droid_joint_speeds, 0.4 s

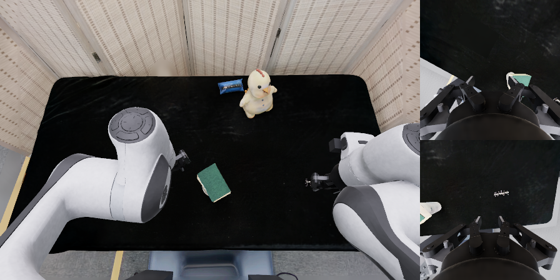R joints -148 33 136 -156 -28 127 -30, 365 -319 210, 0 0 -100, -8 -100 0, 44. L joints 21 -25 -40 -151 -18 130 -83, 383 128 216, 1 3 -100, 55 -84 -2, 85. Camera 225 -7 843, 40 2 -92, 3 -100 -1

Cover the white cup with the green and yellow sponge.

[0.00, 0.00, 0.00, 0.00, 0.00, 0.00, 0.00, 0.48, 0.02, 0.00, -0.03, 0.01, -0.01, 0.00, 0.02, 0.00]
